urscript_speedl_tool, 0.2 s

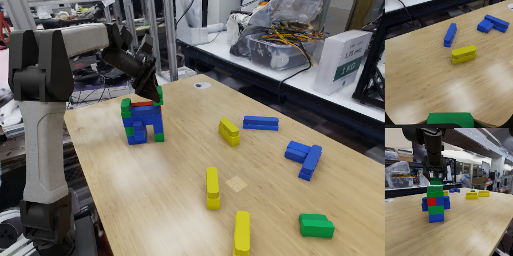R -134 345 724, 78 62 11, 12 3 -99, 59. Camera 514, -3 55 83, 100 5 0

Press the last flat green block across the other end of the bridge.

speedl(in_tool([-0.024, -0.005, -0.014, 0.02, 0.05, 0.02]), a=5)
rq_move(194)
